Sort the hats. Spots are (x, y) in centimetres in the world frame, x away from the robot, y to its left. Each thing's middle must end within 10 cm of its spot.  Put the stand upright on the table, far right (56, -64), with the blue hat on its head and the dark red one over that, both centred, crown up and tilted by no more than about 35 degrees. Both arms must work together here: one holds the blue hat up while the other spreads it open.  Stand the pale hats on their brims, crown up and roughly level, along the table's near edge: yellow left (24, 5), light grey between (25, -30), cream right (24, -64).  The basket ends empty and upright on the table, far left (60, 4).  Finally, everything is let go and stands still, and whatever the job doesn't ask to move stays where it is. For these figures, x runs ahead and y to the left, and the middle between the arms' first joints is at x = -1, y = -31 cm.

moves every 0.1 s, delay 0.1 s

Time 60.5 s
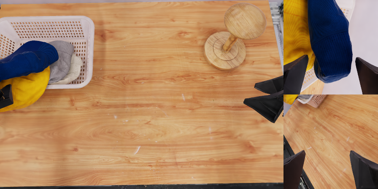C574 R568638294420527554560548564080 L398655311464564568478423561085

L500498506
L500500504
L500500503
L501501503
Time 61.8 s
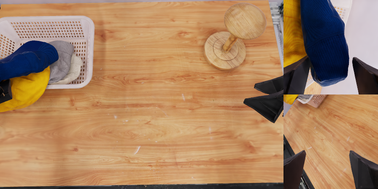C574 R567638294420527554560549563075 L398654313465562570479422559063

L500500499500500501460
R501498501 L500500500500500501460
R500498501 L500499500500500501460
R500498501
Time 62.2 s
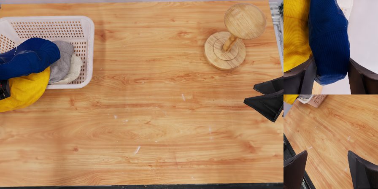C574 R567638294420527554560550563072 L398655312465563570479422559052

R500498501
R491498501506499495500
R482498500512497492500
R464498499522495485500 L500487500
R453495500530495479500 L499476500
R446492504538496475500 L502460500
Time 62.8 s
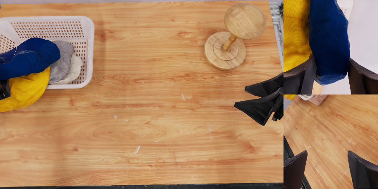C574 R559640291418527551558541571072 L398655312465563569479422560052

R446489510544497473500 L506447500502501500490
R447489516546499473500 L523446498505504500490
R448490519547501473500 L540455494506508499490
R450489521549502473500 L562462489507513498490
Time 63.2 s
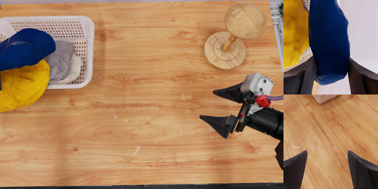C574 R537641286416526548549499587072 L400643314465561571481421558052

R451488521551503473500 L572460488510515497490
R453485522552504474500 L576460483512515497490
R454484523552504475500 L575464479513516496490
R458485524549505477500 L571475470512516496490
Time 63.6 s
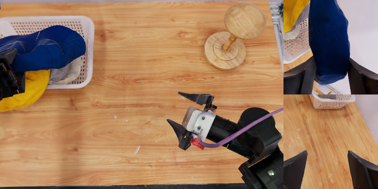C574 R516643284416525548533452581072 L424634311481555581494417555052

R463485523546505479500 L566486464510517496490
R471482520541505483500 L558492464509515496490
R476479518537505487500 L552490466509514496490
R483477516530505491500 L541489473508511495490
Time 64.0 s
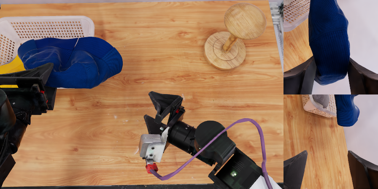C574 R501646285417524551513421559072 L446632300500549587506413549052

R487476514525505495500 L534490478507509495490
R494475512519505498500 L524490485506506495490
R499473511514505502500 L519492488505504495490
R501474510511505503500 L511491494504501495490
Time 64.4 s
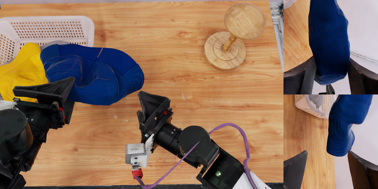C574 R496647286419523554505411545072 L458632293511545589512411544052

R502475509509505504500 L505490497504499495490
R501477508508505504500 L501490500503498495490
R501477508507505505500 L500490500503498495490
R500479507506504505500 L501491500503499495490
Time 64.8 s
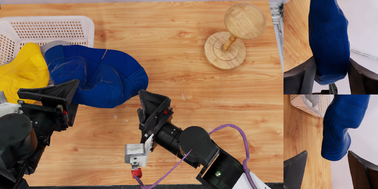C574 R496646287420521556505409541072 L459632292512544589512410543052

R500483505504502504500 L501491500503499495490
R500490503502501502500 L501492500502499496490
R500496501 L501494500501499497490
L501497500
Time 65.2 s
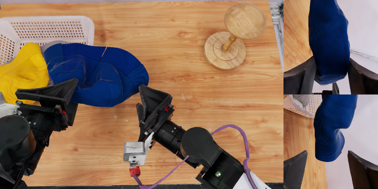C574 R496641289421515559510407536072 L460630292513542590509409541052

R500502499
R500503499
R500503499
R500503499
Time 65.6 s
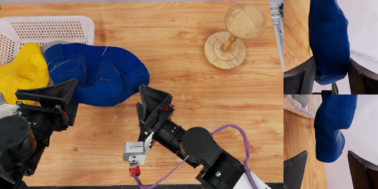C574 R496640289421515559510407536072 L460630292513542590508409541052

R500503499
R500503499
R500503499
R500503499
R500502499
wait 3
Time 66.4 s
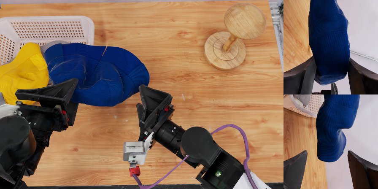C574 R496641289421516559509408537072 L460630292513542590508409541052

hold
hold
hold
hold
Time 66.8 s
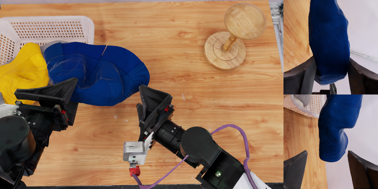C574 R496641289421516559509408537072 L460629293513541590507409541052

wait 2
R495497505500500497500
R490495510500500493500
R484498515500500493500
R482507516499500493500
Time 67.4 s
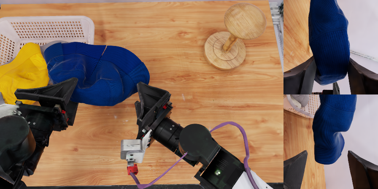C574 R494638290421516559509407536072 L460629293513541590508409541052

R484518514498500494500
R486518512498500495500
R492510508499500497500
R496503505
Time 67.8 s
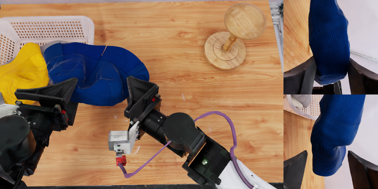C574 R489641294421521558504408538072 L460630293512542590508409541052

R499501502
R499502502
R499503502
R499503501
R500503501
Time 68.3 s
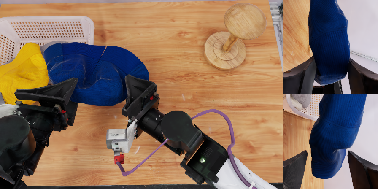C574 R488641295421521558504408538072 L460630293512542590508409541052

R500502501
hold
hold
hold
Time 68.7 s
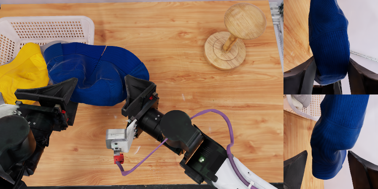C574 R488641295421521558503407538072 L460630293512542590508409541052

hold
R500500500500501500460
R500500500500500500460
R500500500500500500460
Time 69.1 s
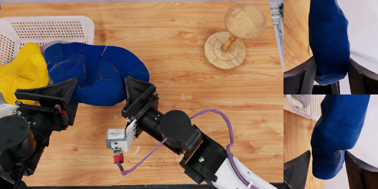C574 R489641295422521559503408538055 L460630293513541590507409541052

R499500499501499500460
R500500499501499500460
R500500499501499500460
hold
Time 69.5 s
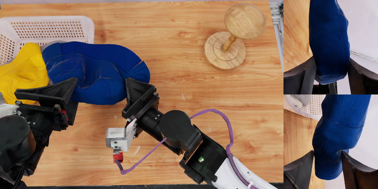C574 R489641296422521559504408538049 L460629293513541590507409541052

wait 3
L500501499500501501519
L500501499500501501519
L500501499500501501518
R500501500499500500460
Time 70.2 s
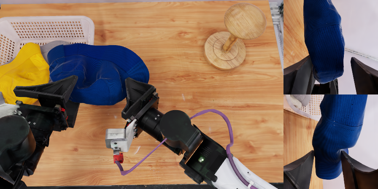C574 R488641295422521559502407536048 L460630292513542590508409541069

R501501500499501501460
R501501500499501501460
hold
L496496490
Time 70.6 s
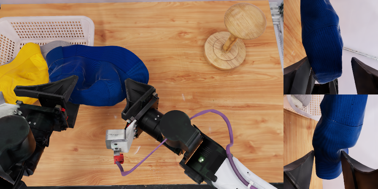C574 R488642295422522558501407536048 L460630292514542590509409541070

L494491479
L495486466501501499500
L495483459503502498500
L502487465506508497500
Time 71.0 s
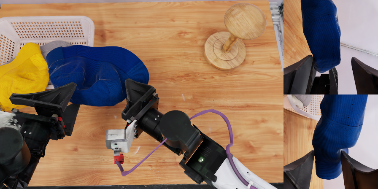C574 R489642295422522558502407537048 L460626286517540590510408538070

R500498501 L508493474509513496500
R503496503494501504490 L521504487511517496500
R505494505489500507490 L535511494512521497500
R509489510479500513490 L542511505512518497500
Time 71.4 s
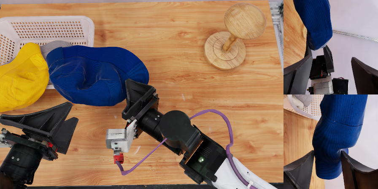C574 R488642295422522558504408539048 L462622277529528591509404527070

R512484513471499518490 L544504511513514496500
R513476515464499524490 L541501514512509495500
R511477512459497526490 L536501515510505495500
R509483508454495527490 L529500515508502495500
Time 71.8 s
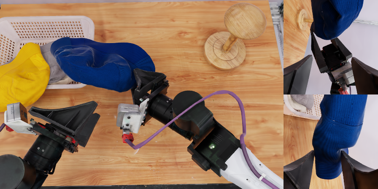C574 R493637301420522556521423560048 L474626280542520588510402518070

R508489505452493527490 L525499515508500496500
R507495504450493527490 L523500516508498496500
R507495502449493527490 L522502516507498496500
R505494500449495527490 L522505516506498497500
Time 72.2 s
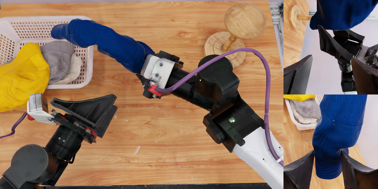C574 R498631308415521548538461584047 L483626284546515588508401512070

R504491498449496526490 L521506516506498497500
R502492496449499525490 L521505515506498497500
R502492496449501524490 L521504514506498496500
R502494496448503523490 L519503513506498496500
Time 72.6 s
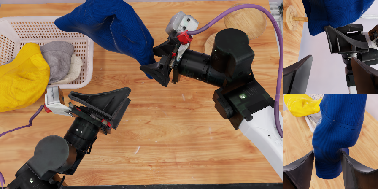C574 R501628311411519541543512589047 L491629289546511588507401509070

R503495498448504522490 L517500511506498496500
R505494500448505522490 L510497507505498497500
R505494501449506522490 L504494504505498497500
R505493501449506522490 L500492502504498497500
